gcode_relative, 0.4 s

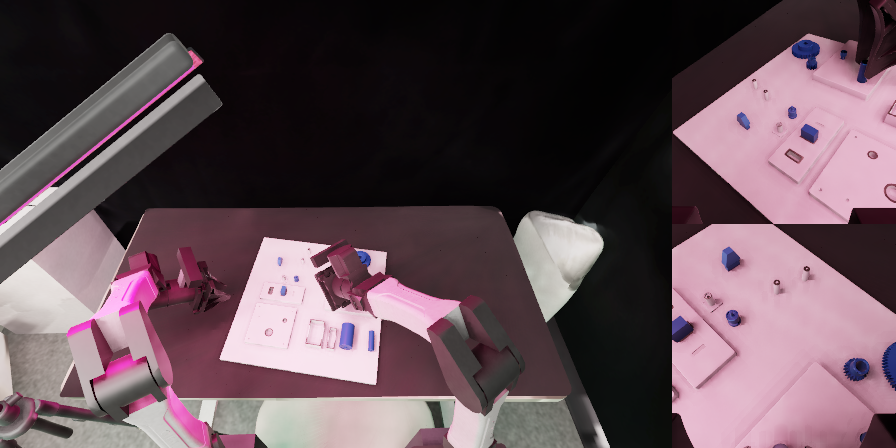R 367 -6 53, 56 37 -74, 55 -83 0, 38. L 368 280 87, 45 -77 -46, -88 -47 -8, 28. Camera -89 2 882, 65 -1 -76, -3 -100 -1

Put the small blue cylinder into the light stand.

T1 G91 G1 X0.0 Y0.0 Z0.0 A0.0 B0.0 C0.0 S38.7
T2 G91 G1 X-3.3 Y6.2 Z-7.5 A-0.5 B1.7 C-1.8 S28.6
